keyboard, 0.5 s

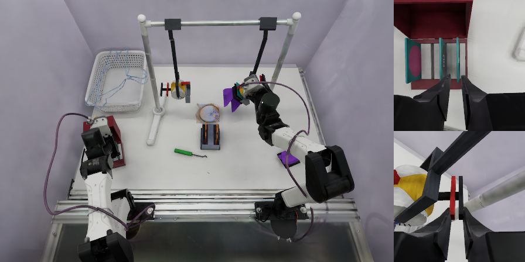R 276 720 624, 5 5 100, 70 -71 0, 17. L -342 830 399, -22 65 73, 96 0 29, 18. Camera 956, 0 87 50, 100 0 0

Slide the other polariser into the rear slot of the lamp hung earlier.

R> f5 s8 k1 z26 L> d2 f15 s1
